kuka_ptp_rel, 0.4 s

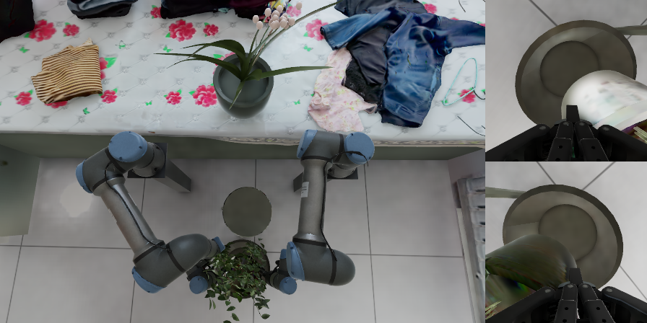R joints 81 -178 -85 -5 73 210, -544 -120 -453, 1 30 -95, -64 -73 -24, 0. L joints -234 -180 -82 2 104 -183, -543 114 -453, 1 -29 -96, 63 -74 23, 0. Camera -276 8 1126, 24 -1 -97, 0 -100 1

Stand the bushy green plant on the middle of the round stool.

R: PTP_REL {A1 0.08, A2 2.99, A3 -2.83, A4 -0.16, A5 -0.01, A6 0.09}
L: PTP_REL {A1 0.03, A2 2.95, A3 -2.95, A4 0.01, A5 -0.01, A6 0.03}
L: GRIP(0.0)
